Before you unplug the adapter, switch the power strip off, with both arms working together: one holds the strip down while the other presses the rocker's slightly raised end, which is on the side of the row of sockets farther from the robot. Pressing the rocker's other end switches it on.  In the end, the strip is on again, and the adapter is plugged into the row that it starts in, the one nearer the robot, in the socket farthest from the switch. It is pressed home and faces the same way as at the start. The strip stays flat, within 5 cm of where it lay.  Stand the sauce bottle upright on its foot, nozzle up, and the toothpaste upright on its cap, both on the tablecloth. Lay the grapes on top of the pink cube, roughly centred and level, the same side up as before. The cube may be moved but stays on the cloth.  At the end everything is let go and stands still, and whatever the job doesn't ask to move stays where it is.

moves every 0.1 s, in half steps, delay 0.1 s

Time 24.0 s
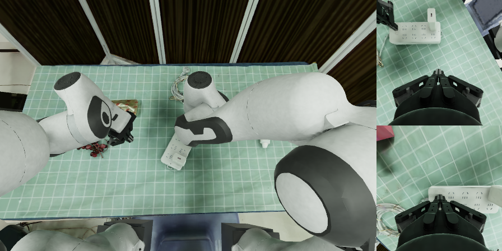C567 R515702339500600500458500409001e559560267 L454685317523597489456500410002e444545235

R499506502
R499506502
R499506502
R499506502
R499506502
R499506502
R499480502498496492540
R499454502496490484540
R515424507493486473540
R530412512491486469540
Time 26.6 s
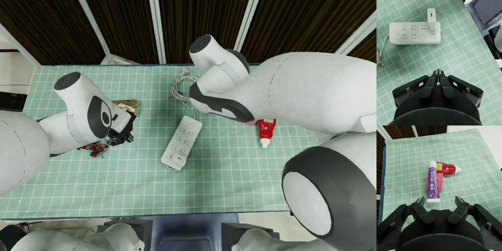C567 R559679355549587493485501401085e562558265 L454685317523597489456500410002e444545235

R515496509499498495500
R512496507500498496500
R519496507500498496500
R524496510499496495500
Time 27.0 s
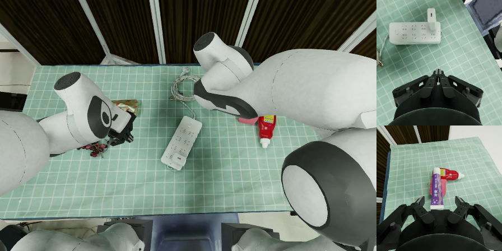C567 R563678357553585494487501401085e563559266 L454685317523597489456500410002e444545235

R516496508
R512496507499498497500
R513496506499498497500
R513498506498498496500
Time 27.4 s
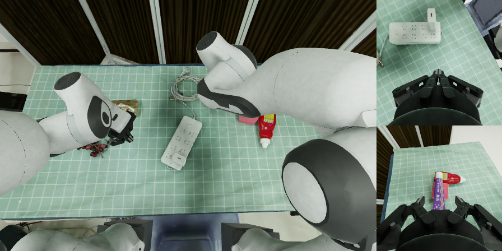C567 R566677358555583494489500401085e563559267 L454685317523597489456500410002e444545235

R513498506
R509498505
R505498503
hold
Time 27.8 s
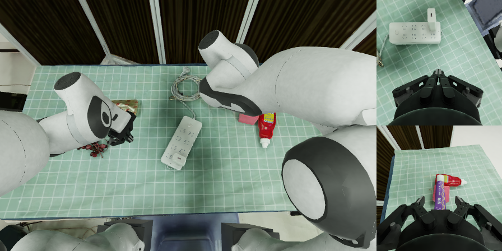C567 R568676359556583493489500401085e563559267 L454685317523597489456500410002e444545235

hold
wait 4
R517520499501498498479
R534538495501496498479
R531536495500496500483
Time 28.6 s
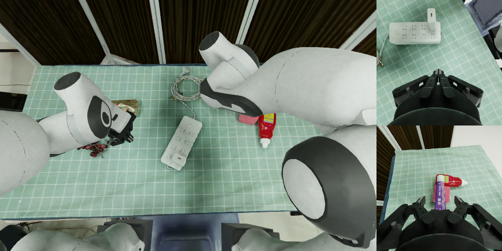C567 R571680359557582494491500400071e563559267 L454685317523597489456500410002e444545235

R522530499500498500492
R515520502
R519528500
R519526500
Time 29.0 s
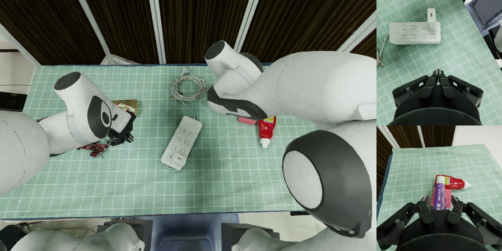C567 R575685358557582495492499400064e564560269 L454685317523597489456500410002e444545235

R513518501
R509514501
R509516501
R511514502
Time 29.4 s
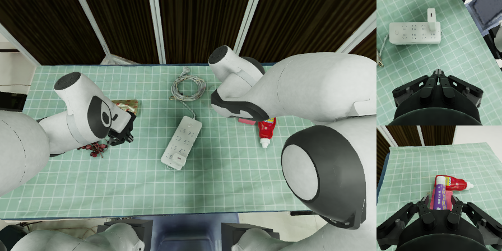C567 R578688358557582495492499400064e565561271 L454685317523597489456500410002e444545235

R511512502
R509514501
R507512500
R504506500
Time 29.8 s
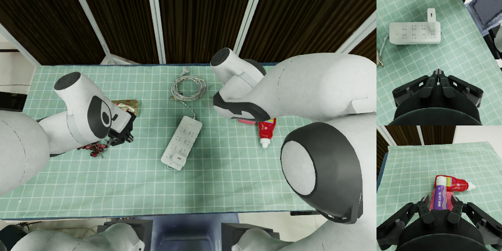C567 R579691358557582495492499400064e565562272 L454685317523597489456500410002e444545235

hold
hold
hold
R499500502500500500460
R500500500500500500460
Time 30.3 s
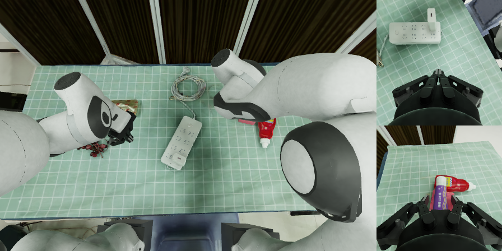C567 R579691358557582495492500400060e565562272 L454685317523597489456500410002e444545235

R500500500500500500460
R500500500500500500460
R500500500500500500460
R500500500500500500468
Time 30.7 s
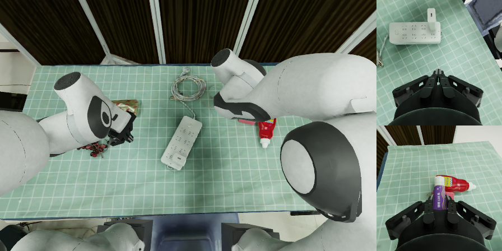C567 R579691358557582495492500400030e565562272 L454685317523597489456500410002e444545235

R500500500500500500470
R500500500500500500470
R500500500500500500470
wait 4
R502484504504502509490
R505466508507504519490
R511448513510506530490
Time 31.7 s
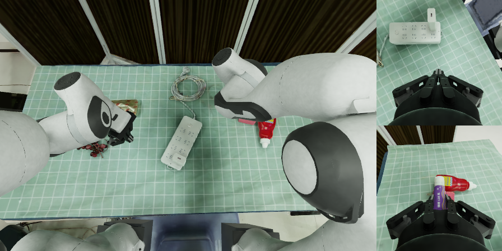C567 R580688359552586497490502401029e567560269 L454685317523597489456500410002e444545235

R513446513510508534490
R510462518510508537490
R512472519512508538490
R513484522513508536490
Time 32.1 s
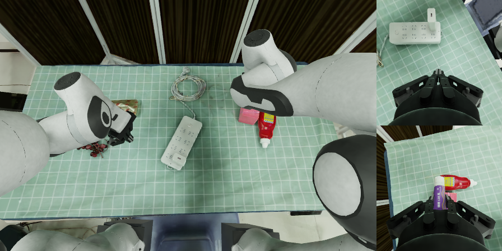C567 R583679363529596502482507402029e573556263 L454685317523597489456500410002e444545235

R515486521511508535490
R513494524511508535490
R512496526513506536490
R516500528513506536490
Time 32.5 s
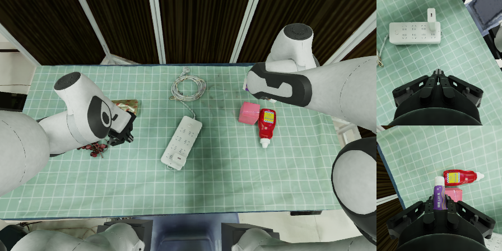C567 R587677368505599510474511404029e578555261 L454685317523597489456500410002e444545235

R516506528512508538490
R515506533512508538490
R516506535513508536490
R517506534513508536490
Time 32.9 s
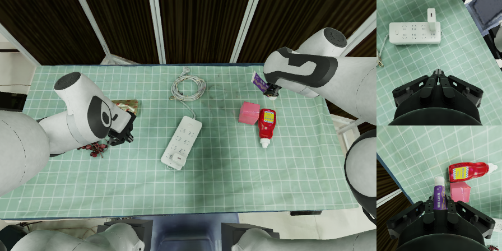C567 R591679374481596518464511407029e585557264 L454685317523597489456500410002e444545235

R517506534515508537490
R518506532515506537490
R517504534516508535490
R515506533513508536490
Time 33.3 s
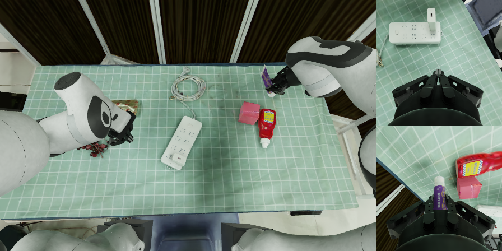C567 R595680380459586529456509411029e594562267 L454685317523597489456500410002e444545235

R515508533513508536490
R518512532513508536490
R518516532516508535490
R512528526514508534490
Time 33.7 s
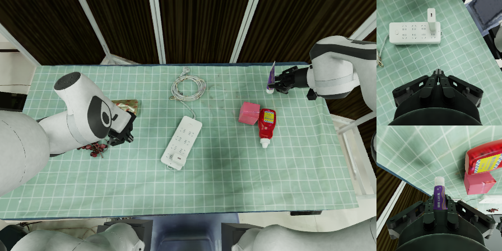C567 R599683386441570539448504415029e604569271 L454685317523597489456500410002e444545235

R508532521514508532490
R505524515509504520490
R501516510507502511490
R498512511504502509490
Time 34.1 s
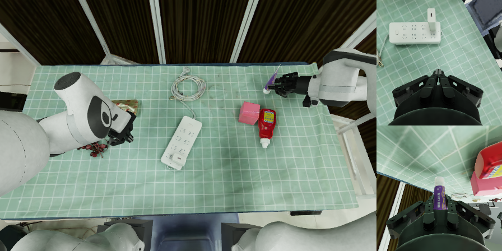C567 R601689388432558546445501417029e613577274 L454685317523597489456500410002e444545235

R498518508505502510490
R504520505505502508490
R502512504503502507490
R497506505
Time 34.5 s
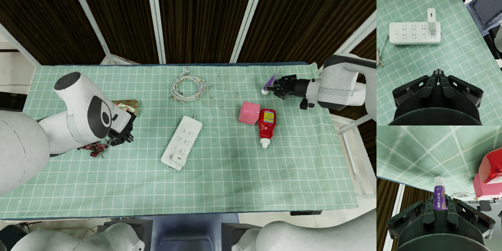C567 R601693389430553548443500418029e616581275 L454685317523597489456500410002e444545235

R497510505
R501514503
R501510503
R501504503
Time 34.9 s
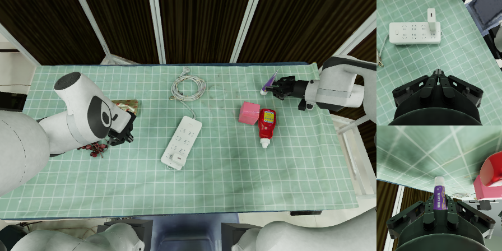C567 R601695389429552548443499418029e617582276 L454685317523597489456500410002e444545235

hold
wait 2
R499504502
R499508502
R500506500
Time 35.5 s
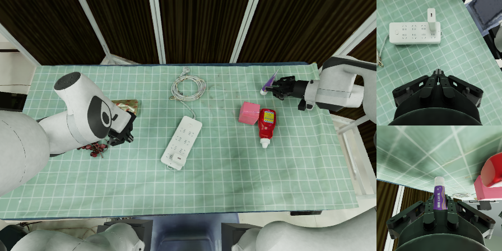C567 R601695389429552548443500418029e617583276 L454685317523597489456500410002e444545235

R500506500
R498506499
R498506499
R498506499
R498506499
R498506499
R498506499
R498506499500500500540 L500500500500500500540
R498506499500500500540 L500500500500500500540
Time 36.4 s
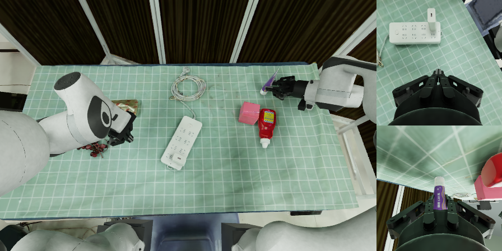C567 R601695390429552548443500418029e617583276 L454685317523597489456500410005e444545235

R498506499500500500540 L500500500500500500540
R500502500500500500540 L500500500500500500540
R502498501500500500537 L500500500500500500540
R501498498500500500528 L500500500500500500540
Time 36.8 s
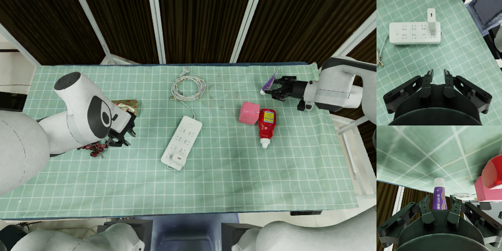C567 R601696390429552548443500418066e617583276 L454685317523597489456500410039e444545235

R499500497500500500519 L500500500500500500540
R499500497500500500510 L500500500500500500532
L500500500500500500524
L500500500500500500515
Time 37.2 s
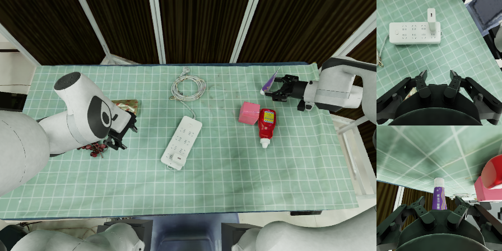C567 R600696389429552548443500418085e617583276 L454685317523597489456500410073e444545235

L500500500500500500507
hold
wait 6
R511474493497506501500 L483500501501500503500
R525448485493510500500 L466500503504500505500
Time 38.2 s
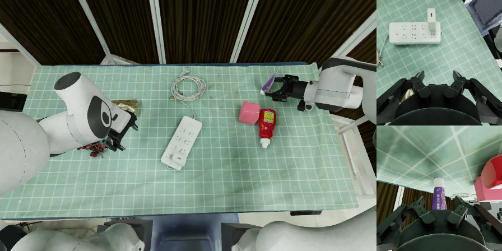C567 R601695389430552549442499418085e616581274 L454685317522597489455500410080e444545235

R531434468487516499500 L440502506505500508500
R523442458484518500500 L430504504505500510500
R511466462487516499500 L440506503504500509500
R504484463487518499500 L441506504504500509500
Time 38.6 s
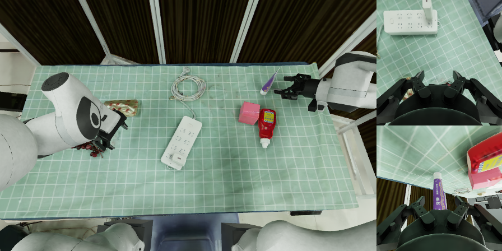C567 R607683382436557552433492426085e611570268 L441685318517598492456501410080e443545235

R498498461484522500500 L436506505504500509500
R492504455485520498500 L430506507504500509500
R491502457485520498500 L430506507504500509500
R490504459484522500500 L432506508505502510500
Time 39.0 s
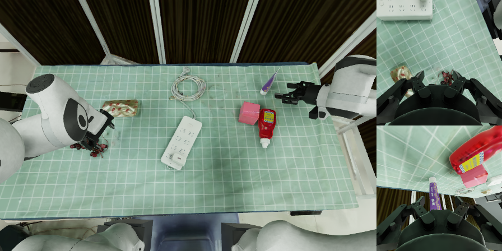C567 R606683374444563554423485438085e605563262 L428686318511599495456500410080e442546236

R490510459485520498500 L432506508505502510500
R487508457485520498500 L431504505504500509500
R489506456484522500500 L430506507503500511500
R490506459486520501500 L439506508504500509500
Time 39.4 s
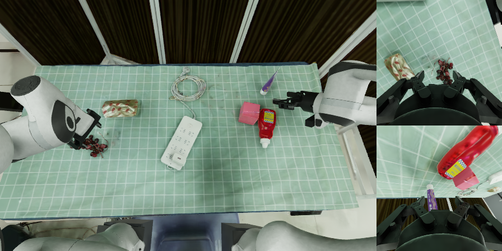C567 R604685365453569555414479453085e599558258 L414686320504600498455500410080e440546238

R489508453484522500500 L452506506503500507500
R487510448479528499500 L462502505503500507500
R484512434476530497500 L475502503
R483508436476530497500 L490502501
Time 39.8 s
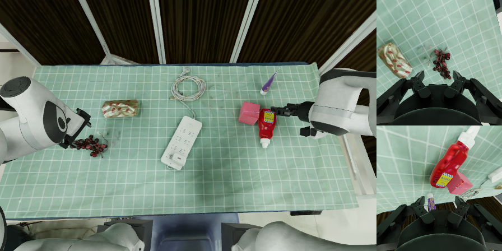C567 R602687353464577552407474474085e592554254 L405687320500600500456500410080e440547240

R485508440478530498500
R486510442479528499500
R490506463487518499500
R492504471488514500500
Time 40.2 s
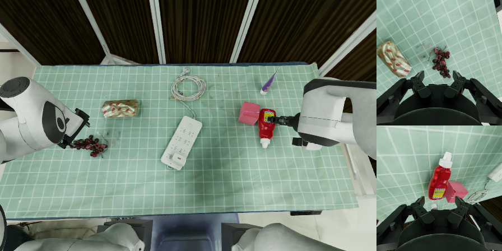C567 R600689341474585547404473495085e585550249 L406687320500600500456500410080e440547240

R495504474488516500500
R493506465487516499500
R491502473489512498500
R495500490496506500500
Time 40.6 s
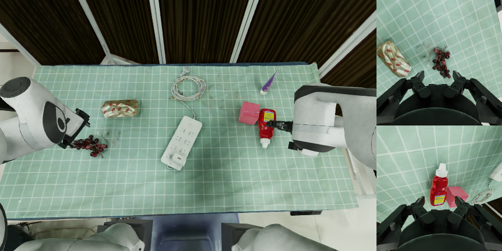C567 R599690335479588542404473508085e582549247 L406687320500600500456500410080e440547240

R498500492496506500500
R496502491496506500500
R495502485496506500500
R494500487496506500500
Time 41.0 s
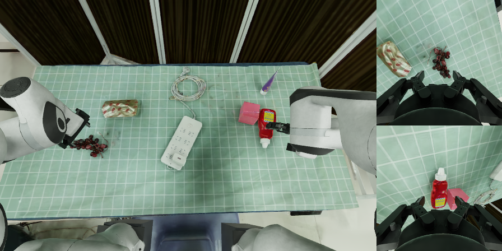C567 R598691333481589541404474512085e580548245 L406687320500600500456500410080e440547240

R497500489496508500500
R495500490494506499500
R496500495
hold
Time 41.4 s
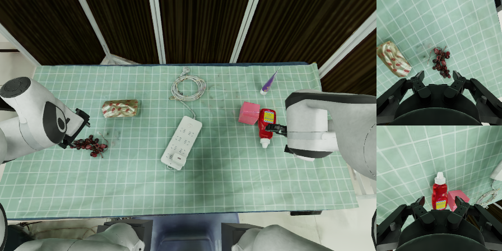C567 R598691330483591538405474517085e579548244 L406687320500600500456500410080e440547240

hold
hold
hold
R495524511500502500486
R491546518500504500486
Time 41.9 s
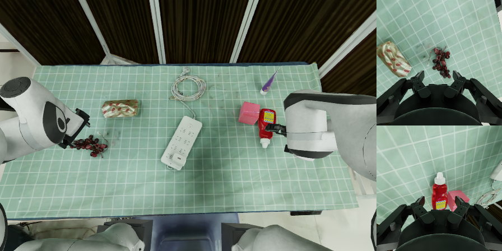C567 R598691331483591539405474518081e580549246 L406687320500600500456500410080e440547240

R491542515500502500490
R495530516
R496518514
R492530514
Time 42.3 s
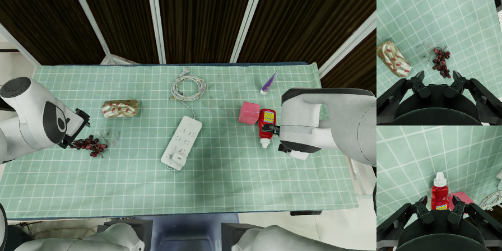C567 R596699333483591539405474518071e585552254 L406687320500600500456500410080e440547240

R495530511
R497518512
R498512508
R496514507
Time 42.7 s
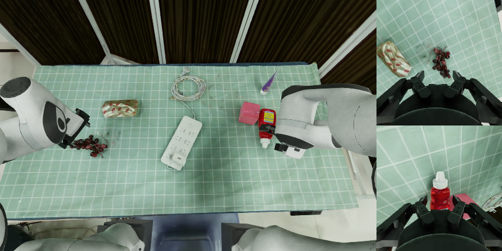C567 R596703335483591539405474519071e588555259 L406687320500600500456500410080e440547240

R496514507
R496514507
R496514507
R500510504
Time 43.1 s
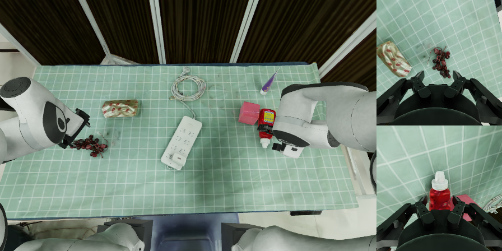C567 R595706336483591539405474519071e590557262 L406687320500600500456500410080e440547240

R501504503
hold
hold
hold
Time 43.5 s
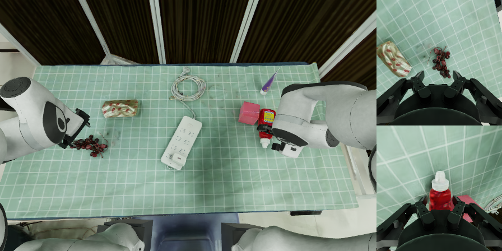C567 R595707337483591539405474519071e590558263 L406687320500600500456500410080e440547240

R499500502500500500460
R500500500500502500460
R500500500500502500460
R500502500500500500460
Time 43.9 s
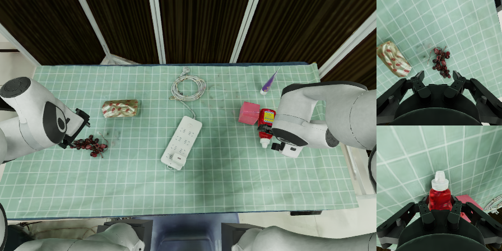C567 R595706337483591539405474519058e590558263 L406687320500600500456500410080e440547240

R500502500500500500460
R500502500500500500460
R500502500500500500460
hold
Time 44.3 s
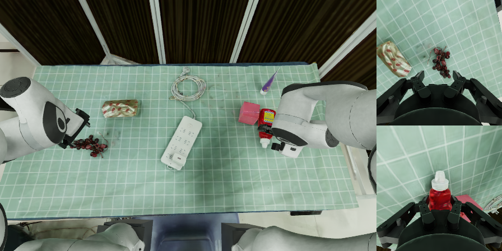C567 R595706337483591539405474519058e590558263 L406687320500600500456500410080e440547240

hold
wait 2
R503488499495500501490
R504480498489500503490
R506466494484500504490
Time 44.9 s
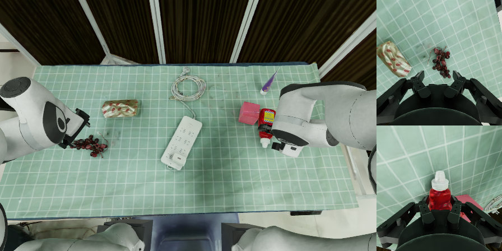C567 R596706337483592535405474520058e589556261 L406687320500600500456500410080e440547240

R502468492489500503490
R508462495484500504490
R507470492482500503490
R514452488472500504490
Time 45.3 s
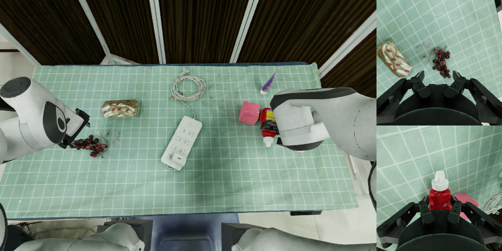C567 R596700336480595525406474522058e585553255 L406687320500600500456500410080e440547240

R520446482466500505490
R526446481460500508490
R530458485460500508490
R528466484461500507490
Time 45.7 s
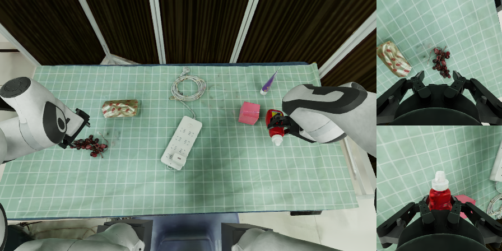C567 R601691331474597500407476529058e585551251 L406687320500600500456500410080e440547240

R527472483462500505490
R529472483461500507490
R531476484461500507490
R531478484461500507490
